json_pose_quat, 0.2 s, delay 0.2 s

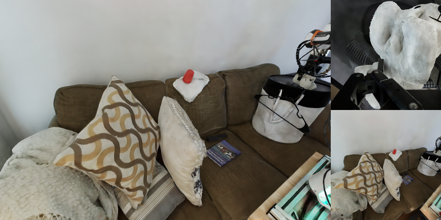R 443 -669 490, 0 -3 -100, 47 88 -3, 66. Camera 63 743 873, 69 -47 -55, -52 -85 7
{"arm": {"position": [0.443, -0.669, 0.490], "rotation": [0.004, 0.241, 0.970, -0.014], "gripper": 0.066}}

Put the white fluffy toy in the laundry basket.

{"arm": {"position": [0.451, -0.664, 0.359], "rotation": [0.014, 0.245, 0.969, -0.011], "gripper": 0.027}}
